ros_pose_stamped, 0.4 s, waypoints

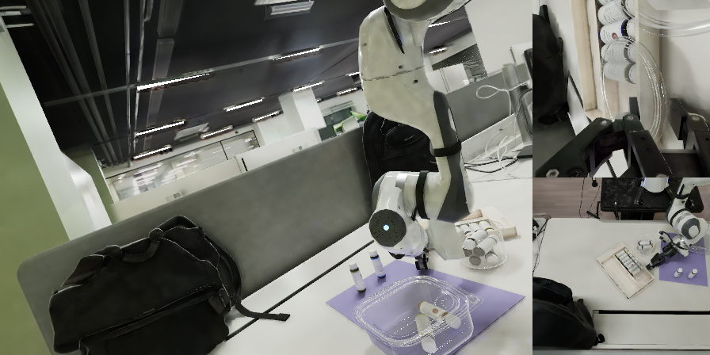R 588 -81 27, 42 -74 -53, -26 46 -85, 29. Camera 41 584 413, 89 -45 -5, -44 -82 -36
pose: {position: {x: 0.5881, y: -0.0810, z: 0.0268}, orientation: {x: -0.221, y: 0.846, z: -0.470, w: 0.123}}
gripper: {position: 0.0292}

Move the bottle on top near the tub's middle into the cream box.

pose: {position: {x: 0.5681, y: -0.0481, z: 0.0429}, orientation: {x: -0.231, y: 0.878, z: -0.406, w: 0.106}}
gripper: {position: 0.0291}
